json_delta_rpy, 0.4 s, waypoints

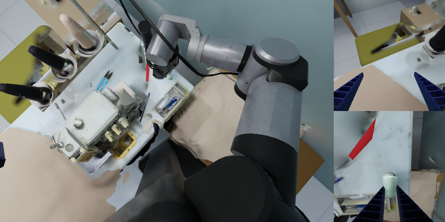R 322 -337 46, 0 0 -100, 14 -99 0, 25. L 437 331 230, 78 -19 -60, -26 -97 -3, 103. Camera 169 -201 727, 2 -4 -100, -60 -80 2

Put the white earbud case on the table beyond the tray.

{"right": {"position": {"x": 4.1, "y": -7.3, "z": -2.3}, "rotation": {"roll": 0.0, "pitch": 0.0, "yaw": 3.3}, "grip": 0.00}}
